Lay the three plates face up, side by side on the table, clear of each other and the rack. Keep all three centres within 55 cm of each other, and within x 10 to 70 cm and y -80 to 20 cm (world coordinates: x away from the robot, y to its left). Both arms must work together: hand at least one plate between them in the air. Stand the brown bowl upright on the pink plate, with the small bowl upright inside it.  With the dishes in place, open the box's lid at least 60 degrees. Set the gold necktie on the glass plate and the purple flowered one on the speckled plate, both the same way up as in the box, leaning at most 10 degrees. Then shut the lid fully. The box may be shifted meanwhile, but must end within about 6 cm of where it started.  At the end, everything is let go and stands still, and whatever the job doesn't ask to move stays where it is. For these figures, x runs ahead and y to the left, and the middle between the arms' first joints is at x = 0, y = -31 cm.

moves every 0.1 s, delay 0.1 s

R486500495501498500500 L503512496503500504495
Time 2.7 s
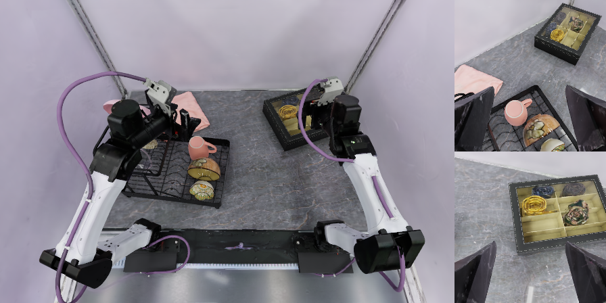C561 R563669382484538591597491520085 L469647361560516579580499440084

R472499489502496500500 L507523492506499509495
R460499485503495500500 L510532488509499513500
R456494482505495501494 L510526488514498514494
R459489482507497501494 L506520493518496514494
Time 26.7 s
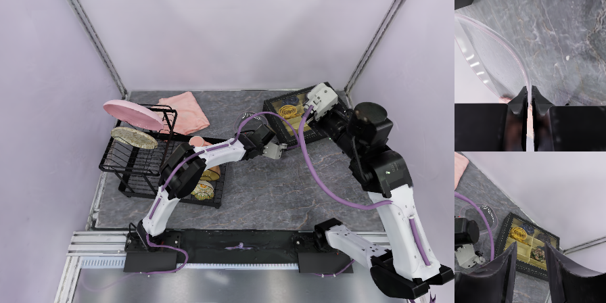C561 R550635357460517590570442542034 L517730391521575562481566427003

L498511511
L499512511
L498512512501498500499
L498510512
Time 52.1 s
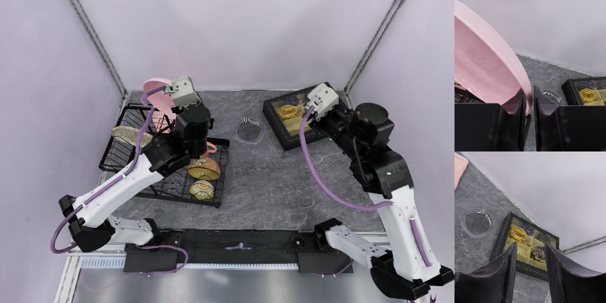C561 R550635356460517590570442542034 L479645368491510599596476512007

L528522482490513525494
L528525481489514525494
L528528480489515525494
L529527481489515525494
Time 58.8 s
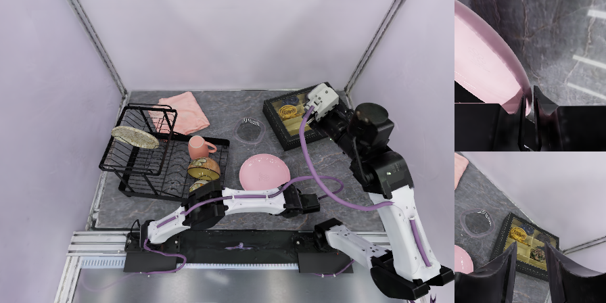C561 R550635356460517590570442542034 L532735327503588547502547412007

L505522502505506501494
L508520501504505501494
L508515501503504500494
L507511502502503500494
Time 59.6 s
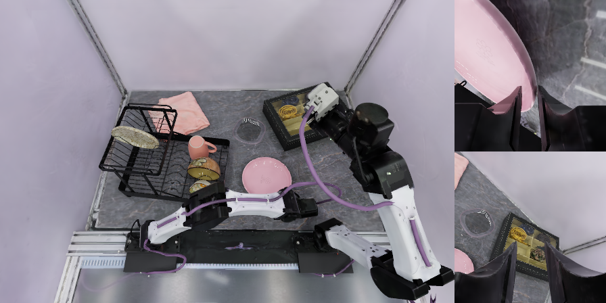C561 R550635356460517590570442542034 L533739328505586551498551414018

L501492489500501501506
L501481483499501501506
L500464479499501501508
L501447478498500499505
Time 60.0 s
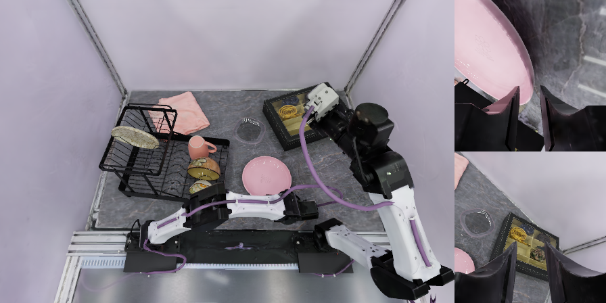C561 R550635356460517590570442542034 L533737325504585552494552415024

L498442484500494494505
L491444490501489490500
L484450495503484486500
L482456498504480482500
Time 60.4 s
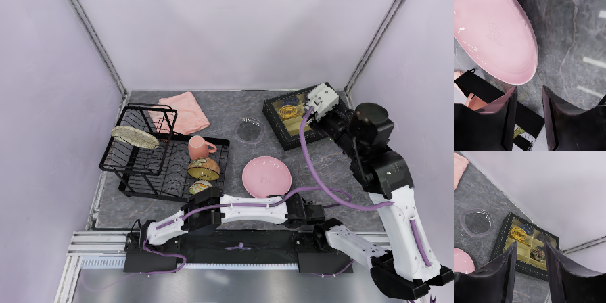C561 R550635356460517590570442542034 L532724321506584554501554416028

L480462500505478480500
L477469501505477480500
L477472503505477479500
L478473504506477478500
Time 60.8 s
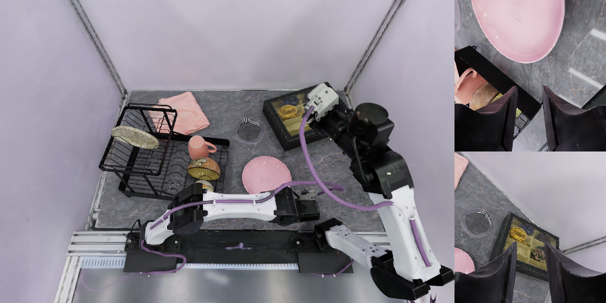C561 R550635356460517590570442542034 L525715321508579561525557422028

L478471506506477476506
L479470508507476475506
L477471509507476475505
L476472510507476475500
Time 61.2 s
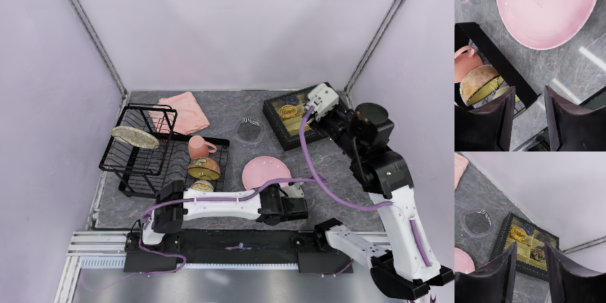C561 R550635356460517590570442542034 L518708322510573568550555433033

L472474512507476476500
L469474514507476476500
L467473516507475475500
L466473516507475476500
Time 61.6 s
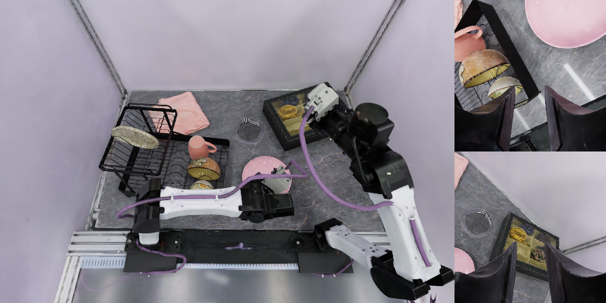C561 R550635356460517590570442542034 L509701324509566575571548449034

L465474516507475476505
L463476516507476478505
L459478516507476479500
L456478516507476480500
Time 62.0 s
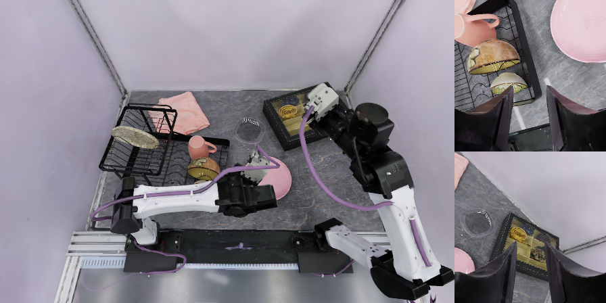C561 R550635356460517590570442542034 L500694328506559581589533469038

L455478516507476480500
L454479516507476481500
L466486512505482487500
L466487512505482487500
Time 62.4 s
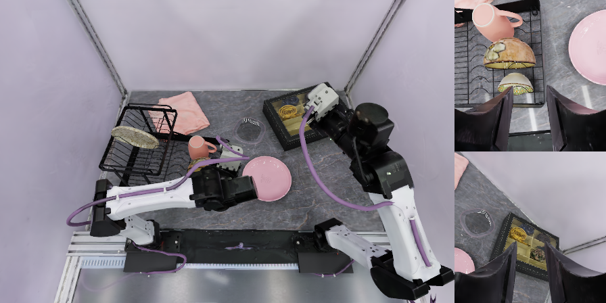C561 R550635356460517590570442542034 L488687332500552585598515490038

L464488512505482487500
L469492510503485490500
L464487511504484488505
L463486512505483487505
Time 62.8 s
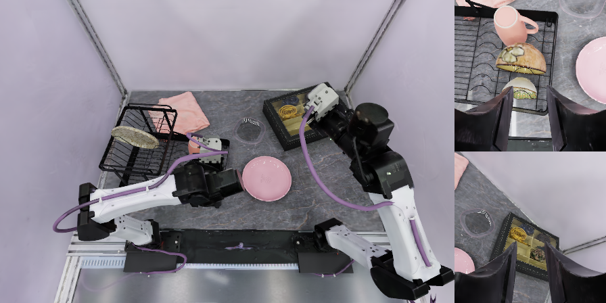C561 R550635356460517590570442542034 L480683335495549587600503504039

L469491510504486491500
L465490510504484489500
L463489510504483488500
L469493509503486491500
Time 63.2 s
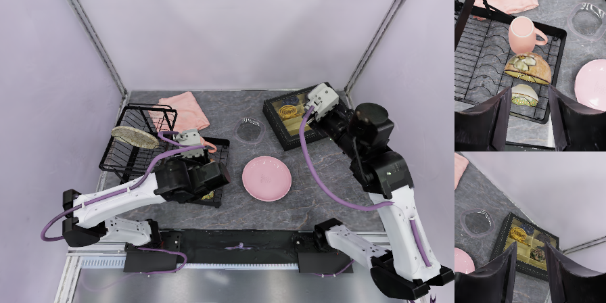C561 R550635356460517590570442542034 L471679338488546588598490518042

L465491510504485489500
L464490510504484488500
L470494509503486491500
L469490510504485488500
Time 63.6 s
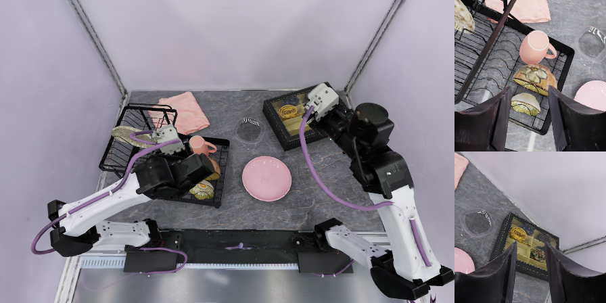C561 R550635356460517590570442542034 L460675341480544588592477533042

L469490510504485487500
L475494510503487489500
L475493509503487488505
L482495508502490488505
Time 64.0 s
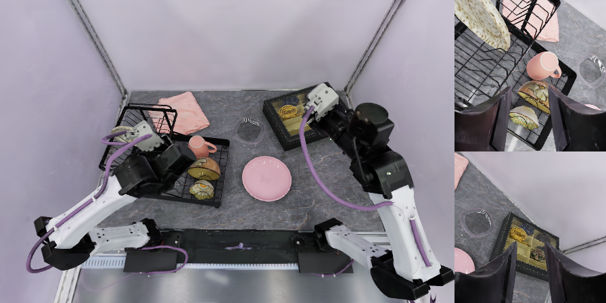C561 R550635356460517590570442542034 L450671343471541586583466544043

L482496509501490487500
L490499507500493489500
L495499506500496490500
L498501506499498492500
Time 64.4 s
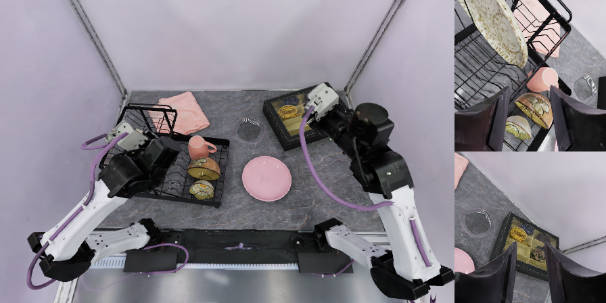C561 R550635356460517590570442542034 L442668345465540584574456552046

L496501506499497492500
L497501506499498493500
L500501505499499494500
L501501505499500494500
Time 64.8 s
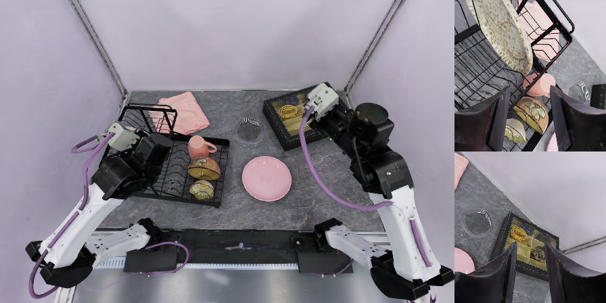C561 R550635356460517590570442542034 L439667346462541583568452555046

L500501506499500494500
L500501506499500494500
L502502505499501495500
L506503505499502496500
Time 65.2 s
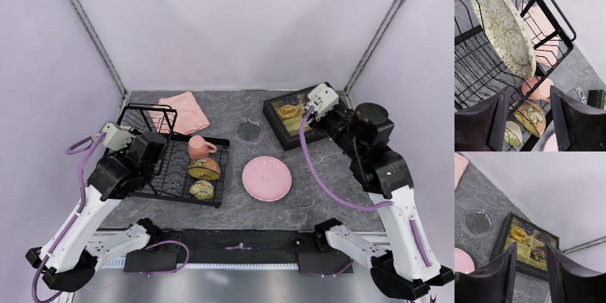C561 R550635356460517590570442542034 L436666346460541582564449557046

L508504504498503497500
L508504504498503497500
L508503504498503497500
L508503504498503497500
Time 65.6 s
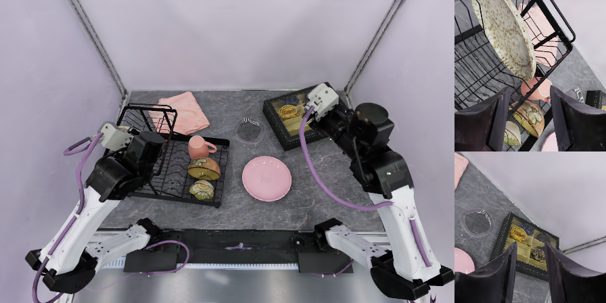C561 R550635356460517590570442542034 L436667346461542582564448557046

L507503504498502498500
L505502503
L503501502
hold
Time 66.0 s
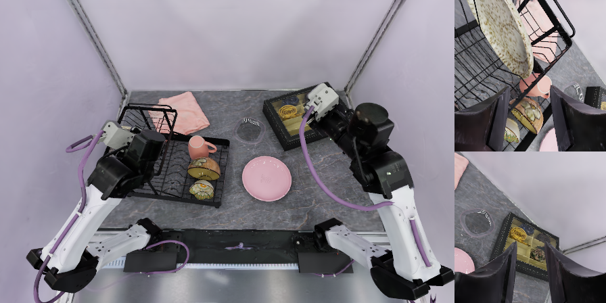C561 R550635356460517590570442542034 L438668347463544582564449557046

L499498500
L499497500
L499497500
L499497499
L499497499
L499498499
L499497499
L499497499
L499498500
L495506511501500500490
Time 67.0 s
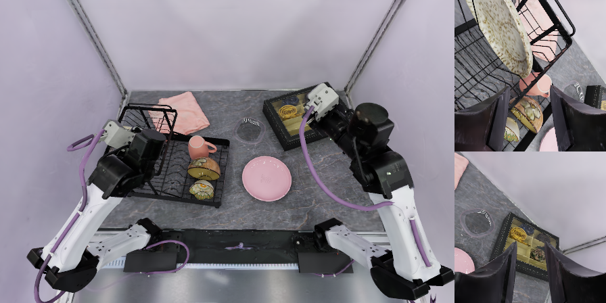C561 R550635356460517590570442542034 L438668347464544582564449557046

L491515523501501501490
L492518525500502502492
L498522527498505502493
L503517528500507501494
